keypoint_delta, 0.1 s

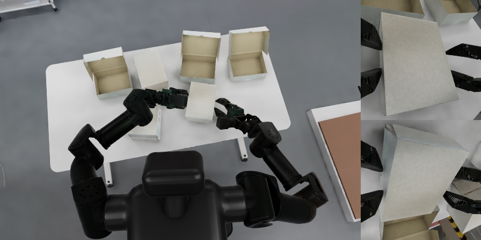R 158 1263 468, -49 62 61, 13 -64 75, 34. L 11 1258 496, 57 78 25, -15 40 -90, 34. Camera 1320, -1 95 30, 100 1 0

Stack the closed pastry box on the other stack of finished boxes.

R486477502496494504495499496 L497478500504497503504500495
